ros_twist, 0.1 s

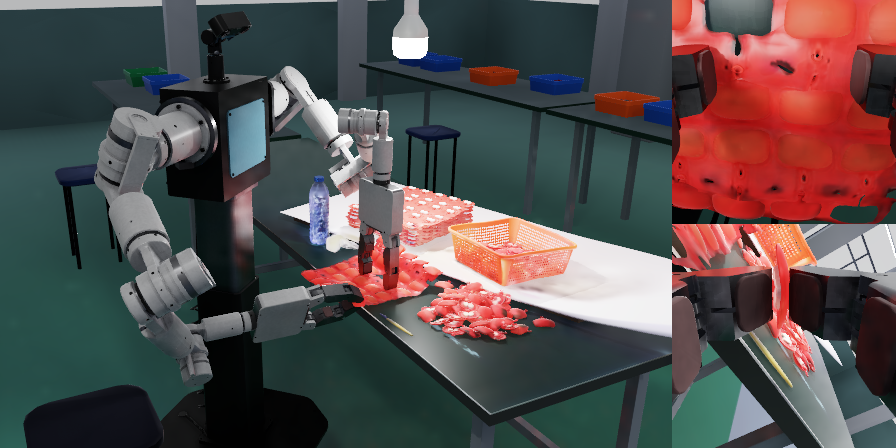R 439 -110 63, 72 70 1, 37 -38 85, 16. L 422 106 25, -2 0 -100, 78 -62 -2, 102. Camera 946 -1677 865, -32 88 -34, 94 34 0

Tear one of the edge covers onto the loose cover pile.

right_twist: {linear: {x: 0.246, y: -0.053, z: 0.034}, angular: {x: 0.54, y: 0.56, z: -0.33}}
right_gripper: {position: 0.015}
left_twist: {linear: {x: 0.000, y: 0.000, z: 0.000}, angular: {x: 0.00, y: 0.00, z: 0.00}}
left_gripper: {position: 0.102}
